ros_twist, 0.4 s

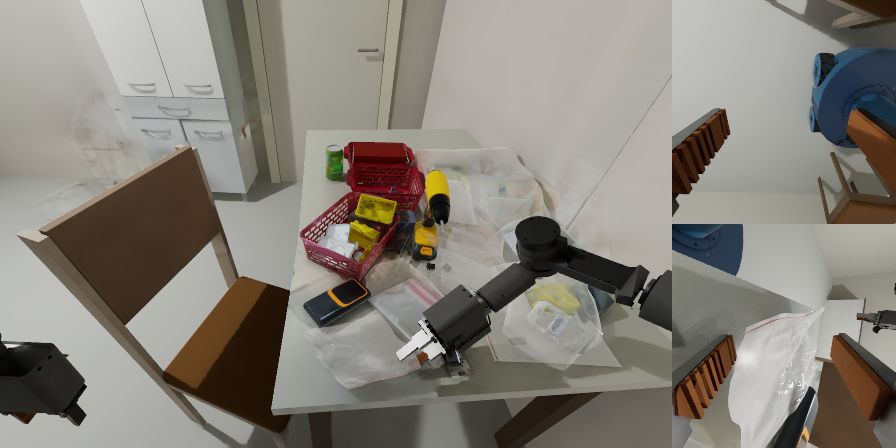R 395 -133 53, -37 78 -50, -13 49 86, 55. L 289 420 81, -9 2 -100, -2 -100 -2, 68. Base. Camera 144 1 575, 77 1 -64, 1 -100 0

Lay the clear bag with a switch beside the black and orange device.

right_twist: {linear: {x: 0.008, y: -0.021, z: 0.004}, angular: {x: 0.00, y: -0.01, z: 0.01}}
right_gripper: {position: 0.056}
left_twist: {linear: {x: 0.000, y: 0.000, z: 0.000}, angular: {x: 0.00, y: 0.00, z: 0.00}}
left_gripper: {position: 0.068}
cmd_vel: {linear: {x: 0.000, y: 0.000}, angular: {z: 0.000}}
